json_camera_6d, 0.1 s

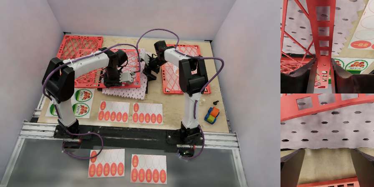R 60 -129 1000, -57 30 76, 16 -87 46, 88. L -186 -54 905, -4 47 88, 1 88 -47, 25. Camera 867, 2 -46 -89
{"right": {"position": [0.060, -0.129, 1.000], "rotation": [-0.806, -0.385, -0.450, 0.157, -0.872, 0.464], "gripper": 0.088}, "left": {"position": [-0.186, -0.054, 0.905], "rotation": [0.999, 0.008, 0.038, 0.011, 0.885, -0.466], "gripper": 0.025}}

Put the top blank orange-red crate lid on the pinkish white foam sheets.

{"right": {"position": [0.039, -0.150, 1.002], "rotation": [-0.807, -0.312, -0.502, 0.055, -0.885, 0.462], "gripper": 0.089}, "left": {"position": [-0.186, -0.054, 0.905], "rotation": [0.999, 0.008, 0.038, 0.011, 0.885, -0.466], "gripper": 0.008}}
